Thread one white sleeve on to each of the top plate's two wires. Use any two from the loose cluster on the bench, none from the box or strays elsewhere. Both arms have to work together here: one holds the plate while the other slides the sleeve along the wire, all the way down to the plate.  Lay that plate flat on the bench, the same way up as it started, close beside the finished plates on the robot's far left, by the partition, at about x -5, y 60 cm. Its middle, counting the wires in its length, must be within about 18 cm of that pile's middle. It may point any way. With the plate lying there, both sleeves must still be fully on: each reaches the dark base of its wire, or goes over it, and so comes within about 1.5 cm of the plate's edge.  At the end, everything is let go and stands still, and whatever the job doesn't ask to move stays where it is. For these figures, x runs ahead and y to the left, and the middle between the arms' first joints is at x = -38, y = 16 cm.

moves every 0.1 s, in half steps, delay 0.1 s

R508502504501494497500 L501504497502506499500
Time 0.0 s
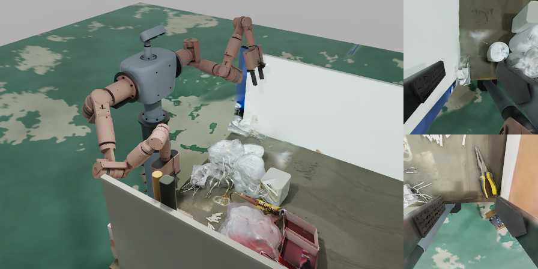C535 R461785541502600499445500417082e410751539 L578727704525595484447499415082e530707695

R513500508499490496500 L506504494504512495500
R529504522502478492500 L509510484507528488500
R545508532503468486500e488490489 L511516476511540483500
R564514546504456481500e486492490 L509526467514554478500
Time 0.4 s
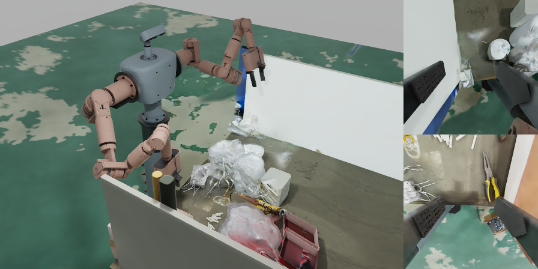C535 R466786545507600500456504410082e410752540 L578729702527595483434505425082e529709694

R573516552504444478500 L509532460518566476500
R578518570506434472500 L502536453518572476500
R579520587506428469500 L496538447517576474500
R563524602509428470500 L488538443514576474500e490572507
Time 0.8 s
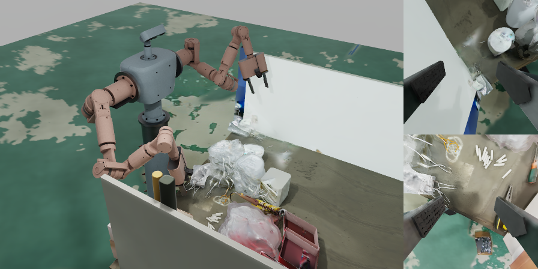C535 R481790557524597510501511401082e408754540 L579735693533592479409525468082e524719692

R548524612509428470500 L482538440512576475500e496574515
R524522619507430471500 L473540441514576474500
R510520623507434474500 L464540440514576474500
R501520617506440477500 L458538437514572474500
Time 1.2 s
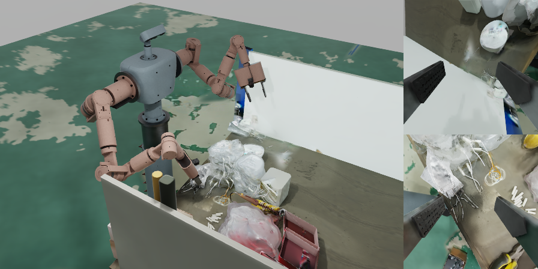C535 R490794581533589531554509416082e407761545 L575743681535588468413543525082e520733693

R498520609507446478500 L456536441514568474500e490566521
R501530591506458484500e494520521 L458530448513558477500e501560526
R505540576504468488500e497518521 L466528460514550478500
R508552548501482494500 L472520466511538483500
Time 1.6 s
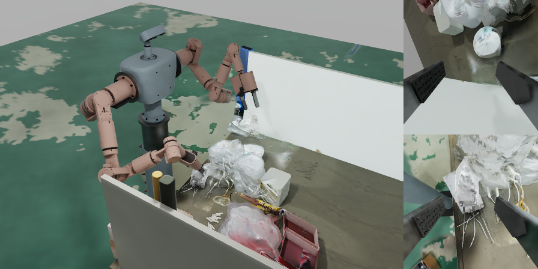C535 R490799602532583546582500442082e405767551 L565750669533586460444551565082e517744696

R509560528 L478516471508530487500e508528519
R505546511 L486510483505520489500e520522523
R499528503 L496506493504512492500
R499512498 L499502496502504496500
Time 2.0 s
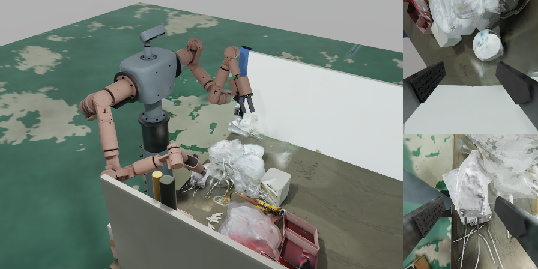C535 R492809608531582548585500447082e404771555 L561752664532585458462552577082e517749698

R501504497
hold
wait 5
R502512499
R504524499
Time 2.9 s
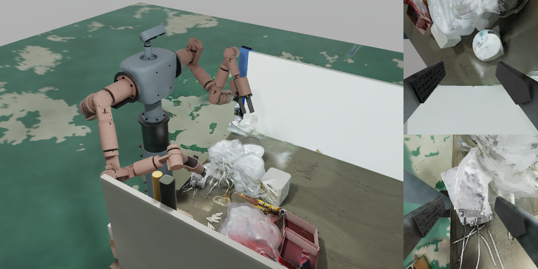C535 R492811607531582548584500446082e403771555 L561753664532585458464552577082e517749699

R504528499
R503530501
R500526500
R498522501
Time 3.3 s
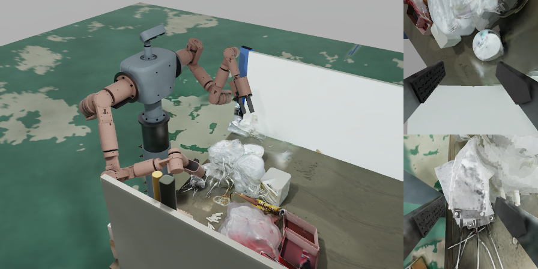C535 R493816607531582548584500446082e403773556 L561753664532585458464552577082e517749699

R500512500500500500460
R500504500500500500460
R500500500500500500478
R500500500500500500479
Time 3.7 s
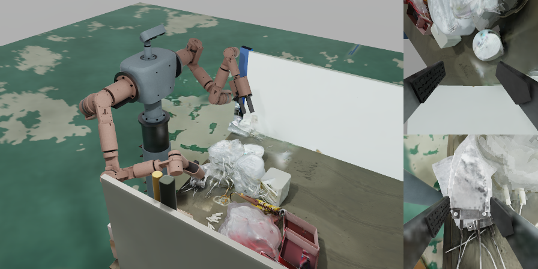C535 R493818607531582548584500446063e402773557 L561753664533585458464552577082e517749699

R500500500500500500479
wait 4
R500486500 L493502497502506499500
R502472499 L488504493502514496500
R499442503 L473512484506528491500
